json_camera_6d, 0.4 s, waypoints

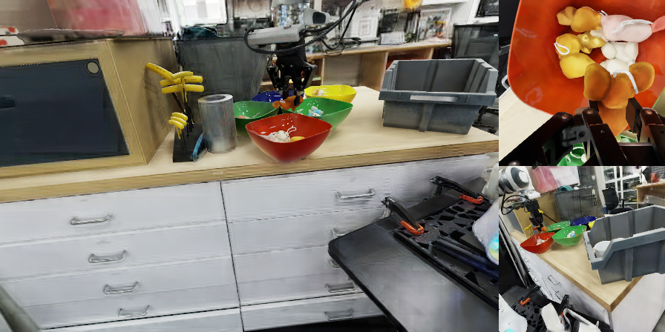R 115 -180 660, 9 89 46, -76 -23 60, 31. Camera 309, -8 -88 -48
{"arm": {"position": [0.115, -0.180, 0.660], "rotation": [-0.640, 0.403, -0.654, -0.763, -0.231, 0.604], "gripper": 0.031}}

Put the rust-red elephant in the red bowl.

{"arm": {"position": [0.110, -0.128, 0.663], "rotation": [-0.668, 0.399, -0.628, -0.740, -0.265, 0.618], "gripper": 0.000}}
